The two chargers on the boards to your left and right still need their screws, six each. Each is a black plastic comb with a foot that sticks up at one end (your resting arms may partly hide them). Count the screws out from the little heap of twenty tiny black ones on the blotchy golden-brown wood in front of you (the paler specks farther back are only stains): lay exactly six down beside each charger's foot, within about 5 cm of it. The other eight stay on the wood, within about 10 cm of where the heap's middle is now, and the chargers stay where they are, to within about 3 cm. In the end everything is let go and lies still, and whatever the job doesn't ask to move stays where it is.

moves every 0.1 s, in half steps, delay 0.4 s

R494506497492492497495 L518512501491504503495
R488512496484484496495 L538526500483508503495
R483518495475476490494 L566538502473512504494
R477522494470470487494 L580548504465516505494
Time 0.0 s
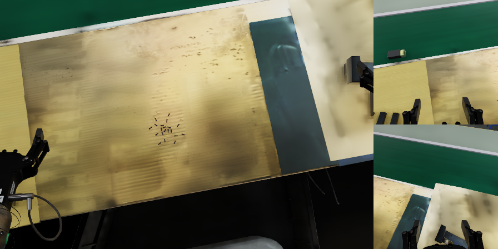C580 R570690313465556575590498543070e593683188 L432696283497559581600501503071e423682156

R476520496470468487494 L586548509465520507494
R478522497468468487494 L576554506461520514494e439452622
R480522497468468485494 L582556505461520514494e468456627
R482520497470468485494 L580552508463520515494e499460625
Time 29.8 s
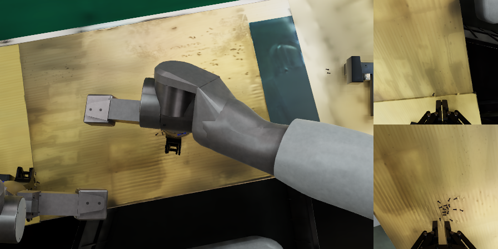C580 R492739290501600500515500599011e557640256 L427738263492599515495515401001e393617209

R502510500500500500495 L505498497498498498508
R502510498500500500495 L504496501
R502508498 L502498498
R504494499e501484506 L502486498
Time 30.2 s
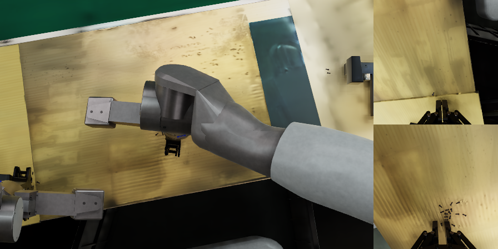C580 R492742290500600499515500599009e556642255 L425740264492598515494515401003e392619208

R507482497e507476509 L504474499e488498484
R521470505 L506460503e487494480
R535462511502500498507 L512456502
R527476510 L508470503
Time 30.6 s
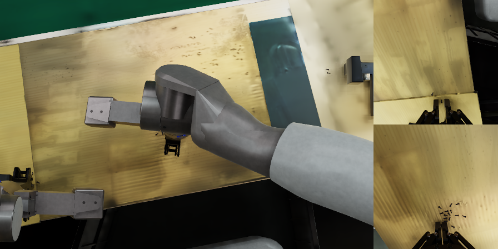C580 R492742290500600499515501599002e556642255 L425739263492599514495514401009e391620206

R507490507 L503488507
hold
hold
hold
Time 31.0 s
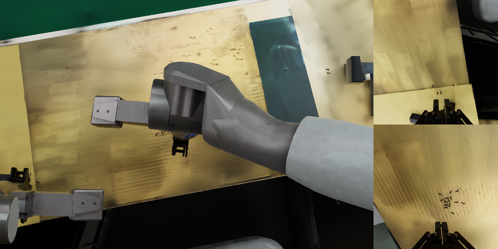C580 R496737289501600499515501599002e560638257 L426732263492599514495514401009e390619203

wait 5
R526498512502498500500
R553494522502496498500
R591492538505496495500 L521498509500492498500
R608492545507494495500 L542498519498486498500
R620494549507496493500 L574500534497480495500
R620496547505496493500 L591500540495472493500
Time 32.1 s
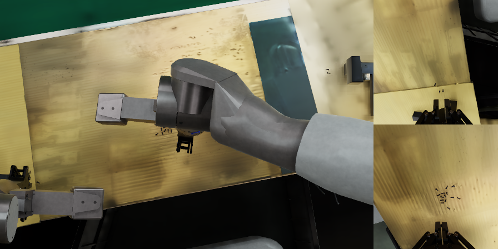C580 R499736291500600500514500599002e564636258 L426731263492599515495514401009e390618204

R618500547505494495500 L600502546495470493500
R620504549507494495500 L598506546495470493500
R620510547507494493500 L598512546495470493500
R621514545505496493500 L599516544495470493500
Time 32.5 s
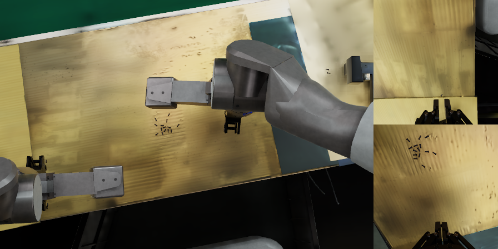C580 R520734300503600505510495599002e577630258 L437731268493599511509512401009e395621211

R611516541505496493500 L599522544495470493500
R603516538505496495500 L599526542495468493500
R573512525e526514488 L589526538495470493500
R554510516501500496500e518514491 L582526533495474493500
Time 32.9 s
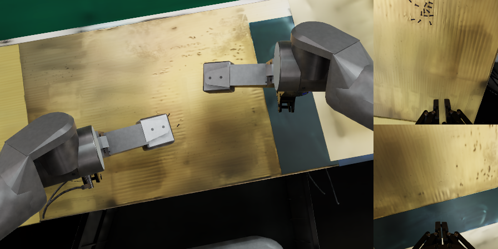C580 R543735310506599510504490599002e588626256 L456731277495600506532507406009e409630223

R520510503 L557520523497482495500
R507506497 L538514514498488498500
R503504496 L513508506498494500500
R503504496 L502504500
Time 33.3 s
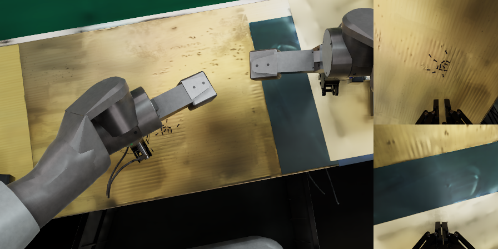C580 R561737318509599513501486599002e594626254 L475736286499600502552502415009e425640230

R503504496
R503504496
R501502496
hold
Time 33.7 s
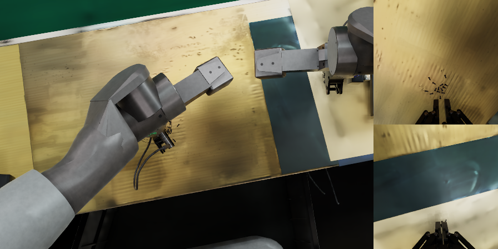C580 R562738319509599514501486599002e595627254 L482738289500600500558500419009e434642232

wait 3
R508508499 L500510498
R514514498 L498520498
R510514500 L499522496
R504508501 L498518498
R500500502502500500514 L500514498500500502495
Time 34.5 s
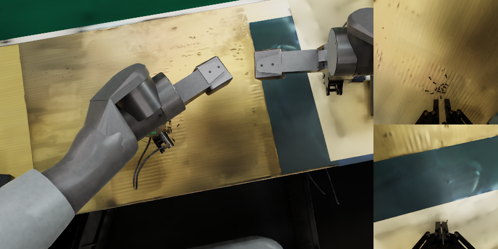C580 R562738318509599513500487599002e595627254 L482738289500600500558500419009e435643232

R496496501502500500508 L498512498500500502495
R498496502 L499510496500500500495e503488505
R499494504 L496508497e501484506
R497482504 L494496497
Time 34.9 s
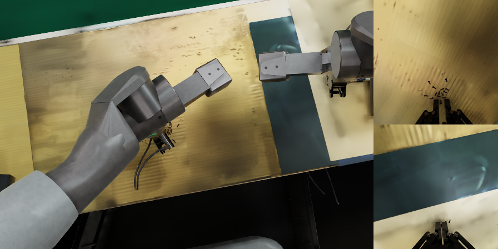C580 R564741318509599513501487599004e595628254 L482741289500600500558500419007e436644232

R497472504 L494484497
R495460505 L481470493500500502507
R495454503 L469462493
R495468505 L476476496
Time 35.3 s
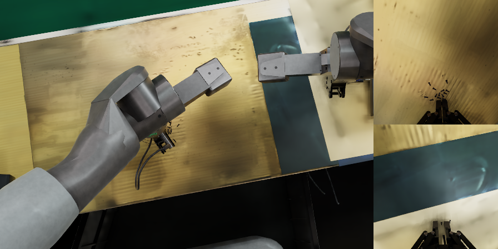C580 R564740317509599513501487599010e595628253 L482741289501600500558500419001e436641233

R497488506 L492492501e491482503
Le499488504
L495498503
hold
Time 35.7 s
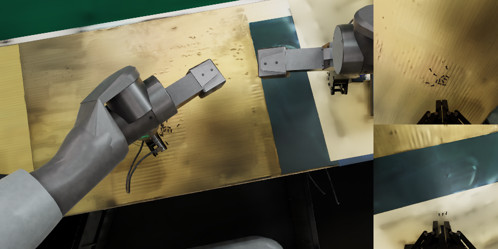C580 R563733318509599513501487599010e597624253 L479736287500600500558500419001e431639232

hold
hold
hold
L479498489502506500500
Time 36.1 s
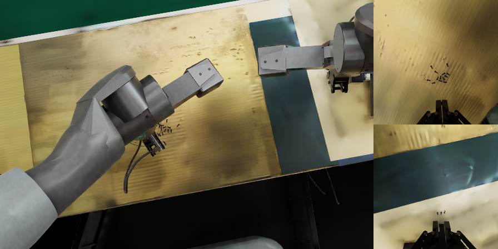C580 R563732318509599513501486599010e597624253 L478736287500600500558500419001e430637233

R500498500 L459494479504514503500
R473498492498494500500 L432492469505524505500
R446498482496488501500 L419490459505530505500e430438481
R408496470493482503500 L410492454503532507500e431434475
R386496464493478503500 L405492457505532509500
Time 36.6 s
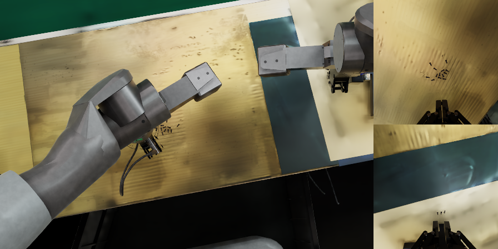C580 R563732318509599513501486599010e597624253 L476735286500600501555501417001e427635232

R373498460493476505500 L410498454505530507500
R375502460491476505500e441522515 L412502452505532507500
R377510459491476503500e435530512 L410506452503532507500
R373516456491478505500 L410510452503530507500
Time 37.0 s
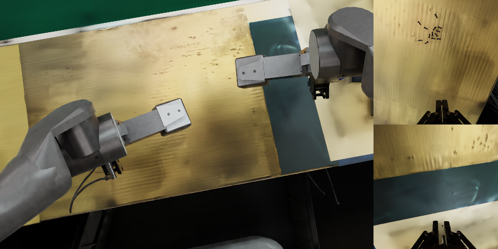C580 R550732314508599511492490599010e592624255 L459734278496600506536507407001e413626227

R375520456491478505500 L418512455503526507500
R377522459491476503500 L426514456503524505500e452500444
R387522460493478503500 L448510472504518503500e459512449
R396522464493480503500 L469510475500508500500
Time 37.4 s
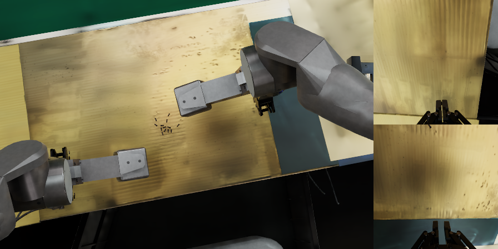C580 R525733306504600507475495597010e579627258 L441735269494599511512512401001e401618218

R429518473494486501500 L490504488
R452514482496492501500e463526488 L497502493
R481508491e487520492 Le494516489
R489506490 Le494516489
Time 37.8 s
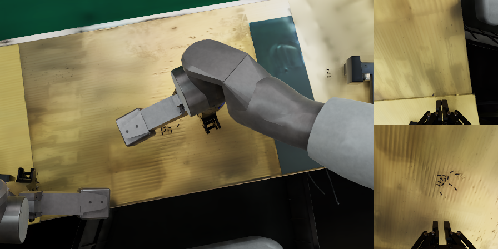C580 R501736298501600502460499592010e562631259 L428737263492599515497515401001e393617209

R497502495 L503502496
hold
hold
hold
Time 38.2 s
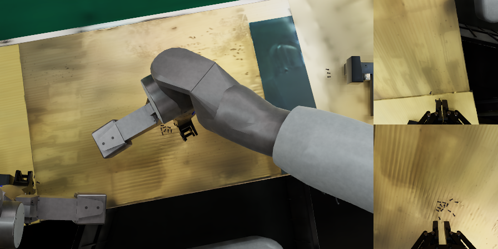C580 R493738296501600500456500590010e555635257 L427737262492598516495515401001e392618207

hold
hold
hold
hold
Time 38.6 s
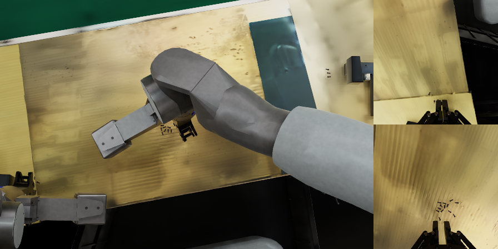C580 R493739295501600500456501590010e555635257 L427737262493599515495515401001e391618206

hold
R500510498 L494508501
R501520496 L488516500
R502520498 L490514500
R502514500 L494508501
R502510502502500498495 L498500502500500502514e494516489
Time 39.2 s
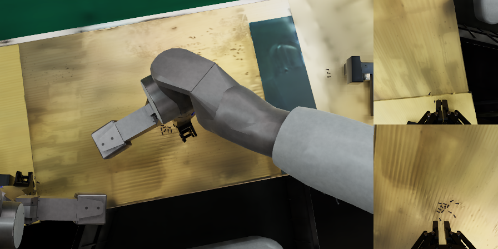C580 R493739295500600499456501590010e555636257 L427738261493599515495515401001e391619206

R502510500502500498495 L500496502500500502508e492516487
R504508499500500500495 L502498498
R506508501 L500498498
R506496501 L500486500
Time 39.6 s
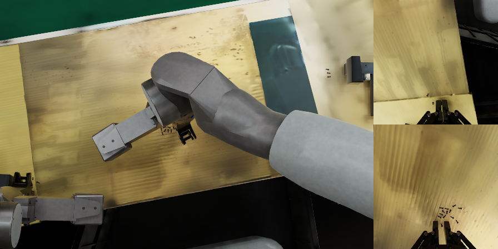C580 R493742295500600499456501590007e554637256 L425740262492599515495515401003e391620206

R508482499 L502474502
R521470505500502498507 L503460505
R532460515 L505454505
R524474514e531490507 L503470507
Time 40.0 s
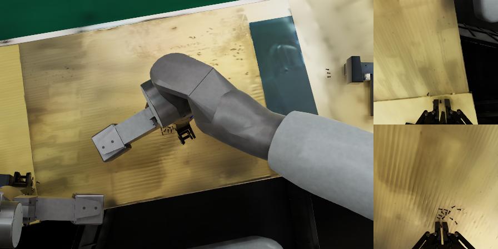C580 R492742295500600500455500589003e554637257 L425739261492599514495514401009e390621204

R509490507e516502500 L499488506e495502491
L498496502e495506491
hold
R504500503
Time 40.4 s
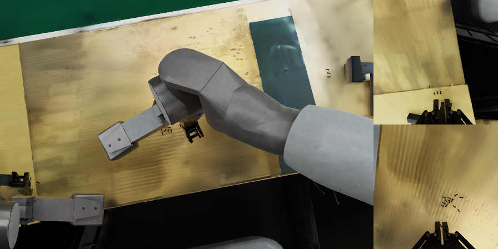C580 R497737295501600500455501589003e558634258 L426732261492599514495514401009e389618203

R504500503
hold
hold
hold
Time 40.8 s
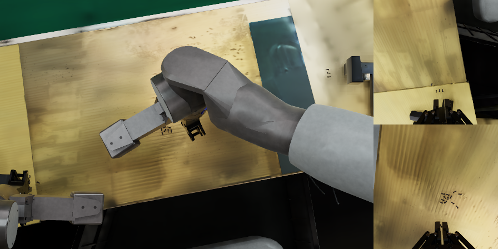C580 R497736296501600500456500590003e560635258 L426731261492599515495514401009e389619202

hold
R525496508502504500500
R550494516504510499500
R584490531506518499500 L524500516501490496500
R602488536506520499500 L548498530499478494500
R614490538509522497500 L581498551500466490500
R610492535509522497500 L601498564500458488500
R610498533507522497500 L611502568500456486500
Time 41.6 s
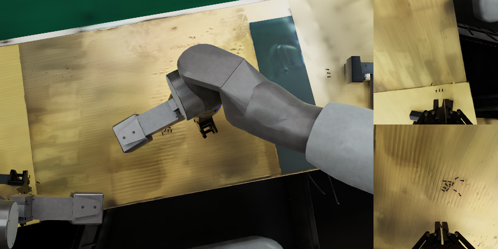C580 R504736298501600501461499592003e566634258 L427731262492599514497514401009e389619203

R612502535509524497500e570508478 L613506568500456486500
R610508535509524497500e567514474 L611512566500454486500
R609514529506524499500 L613514566500454484500
R601516528506520499500 L612520562498454484500
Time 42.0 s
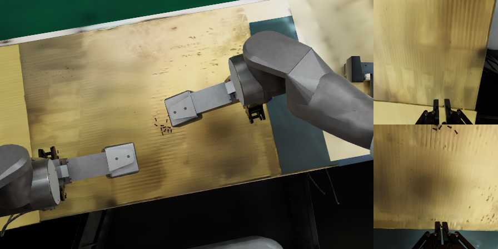C580 R527735305504600506476495597003e582632257 L443730272496599512525513404009e398627213

R595516529506518499500 L612524562498452486500
R566512518502514498500 L595522565499456492500e611520543
R543508513502510498500 L588522558500462490500
R515504506 L561518540499472492500
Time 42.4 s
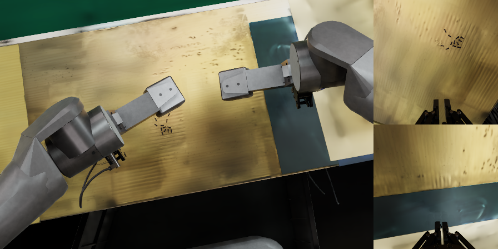C580 R550736312507599512492489599003e594633253 L466732286502599511557508418009e414641223

R504504501 L543514523499482494500
L518508513500490498500
L508504503e507490507
Le499486506
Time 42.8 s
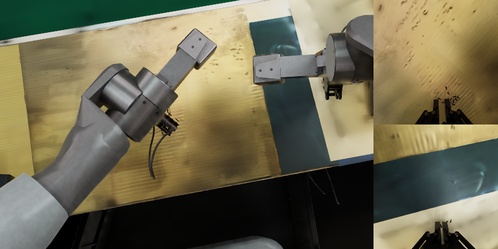C580 R562738316510599513500487599003e599634250 L485736298507599512579502439009e434646230

L493496507
L497496504
hold
hold
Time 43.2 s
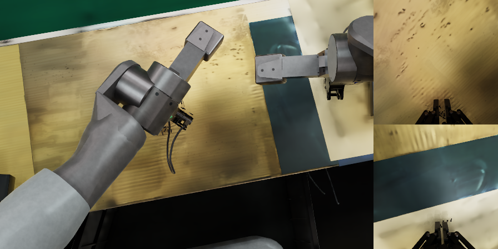C580 R562738316510599513501486599003e599634250 L490738299508599511583499444009e440648231

hold
hold
hold
R506506499 L500510500
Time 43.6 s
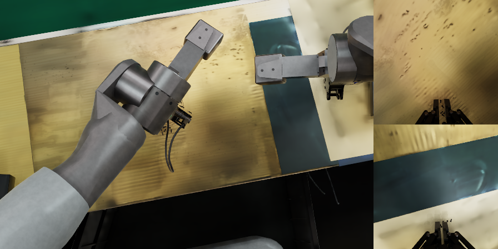C580 R562738316509599514501486599003e599634250 L489738300508599512583501444009e439647231

R512514500 L498520500
R512512500 L499520496
R508508499 L501516494e507488507
R502502498500500500514 L505512497498500500495e507482509
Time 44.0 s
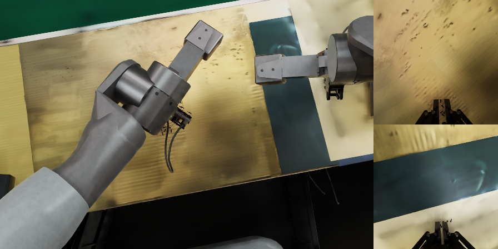C580 R562738316509599514501486599003e599634250 L489738300507599512583501444009e439647231

R500498498500500500507 L498510502500502502495
R500496498 L500510498500502500495
R504496501 L498508498
R502484502 L497496495
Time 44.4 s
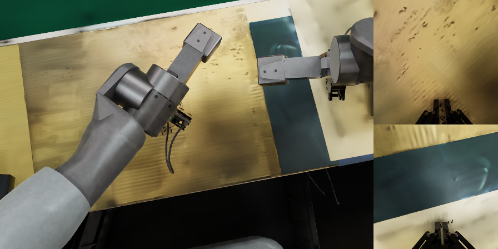C580 R564740316509599514501486599005e599635250 L489741300508599512583500444007e440646232

R502472502 L497482495e489478506
R497460504 L485470492498500500507e471468506
R497452504 L466462495
R500468502 L475478494
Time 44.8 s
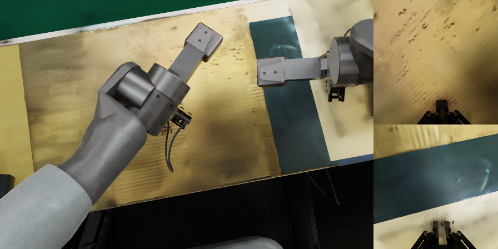C580 R563740316509599513500487599010e599634250 L489741300508599512582501443001e440644233

R504488503 L496492497
R506500499 L504498499
R506500499
R504500499
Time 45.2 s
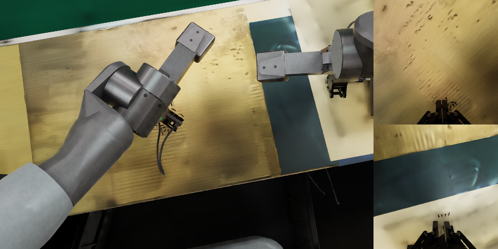C580 R562733316509599514500486599010e601631250 L485736298508599512583500444001e435640233

R504500499
hold
hold
hold
hold
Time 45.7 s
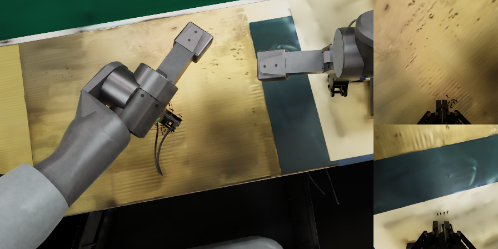C580 R562732316509599514501486599010e601631250 L485736298508599512582500443001e433640233

hold
R469498493499510504500 L478498484501510504500
R437498486499520506500 L456494471501522506500
R388498479498530512500 L423494450500534510500
R361500470498538514500 L404490441502544512500
R349504467500538516500 L397494432500548514500e422416480
R350508465498538516500 L397496432500546514500e435414476
R352514463496540516500 L391498433502546516500
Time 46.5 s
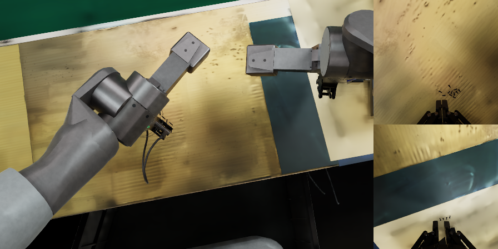C580 R555731314509599512513487598010e598633251 L479735294506599511575503434001e427636231

R350516465498542516500 L393504431500546514500
R351516471500550512500e393510512 L398510430500546514500
R328520463500556512500e374544493 L396512429500546514500
R323526454498556514500e366558479 L407514431498542512500e440490442
